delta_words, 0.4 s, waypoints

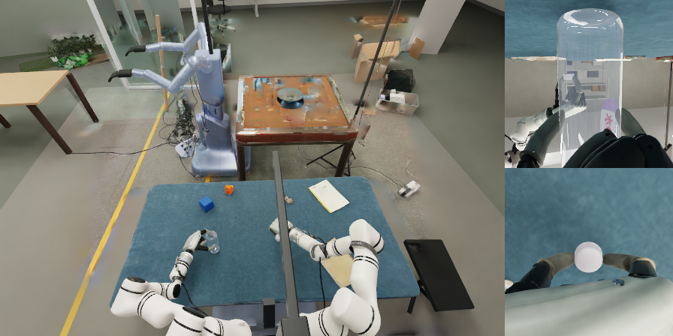R 105 1155 572, -1 100 -1, -72 0 70, 33, tips 5 98 123, -4 129 138, -16 84 83, -30 82 72, -46 85 63. L -226 1142 545, 93 26 26, -27 0 96, 50, tips 21 87 129, 36 131 143, 36 81 84, 45 81 68, 59 83 57. Camera 1236, -2 74 67, 100 3 0

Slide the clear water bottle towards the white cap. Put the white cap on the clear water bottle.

R left 22 up 97 away 27 tipaway 1 ccw 26 tipright 1 close 33i500501500 L right 116 up 1 away 21 tipright 1 close 50t500500500
